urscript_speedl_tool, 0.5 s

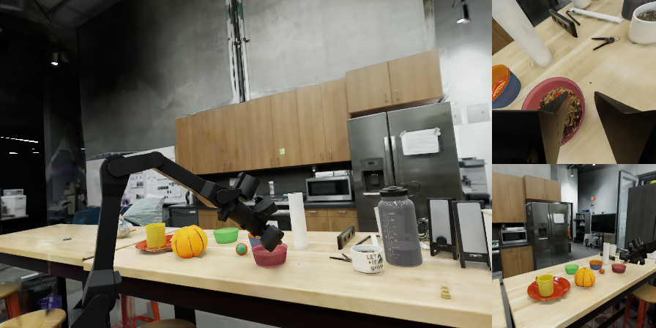R 71 197 797, 64 63 45, 37 26 -89, 32. Camera 285, 0 -5 100, 100 10 0

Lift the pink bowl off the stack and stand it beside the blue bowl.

speedl(in_tool([0.048, -0.018, -0.117, 0.01, 0.00, 0.01]), a=5)
rq_move(1)
